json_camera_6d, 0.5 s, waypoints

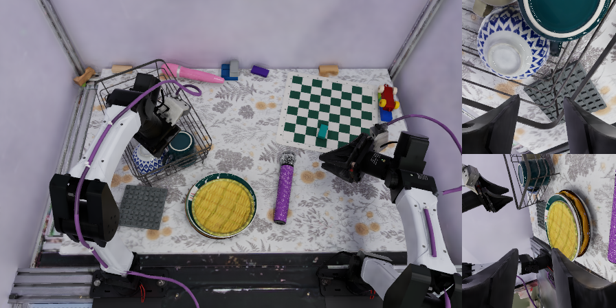R 244 15 872, -74 -33 59, 34 58 74, 36. L -215 -17 955, 11 26 96, 74 62 -26, 44. Camera 979, 1 -50 -87
{"right": {"position": [0.244, 0.015, 0.872], "rotation": [0.586, -0.748, 0.311, 0.339, 0.575, 0.744], "gripper": 0.036}, "left": {"position": [-0.215, -0.017, 0.955], "rotation": [0.662, -0.738, 0.128, 0.741, 0.620, -0.256], "gripper": 0.044}}

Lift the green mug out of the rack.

{"right": {"position": [0.244, 0.016, 0.872], "rotation": [0.586, -0.748, 0.311, 0.340, 0.575, 0.744], "gripper": 0.036}, "left": {"position": [-0.205, -0.011, 0.961], "rotation": [0.656, -0.749, 0.090, 0.730, 0.600, -0.328], "gripper": 0.044}}
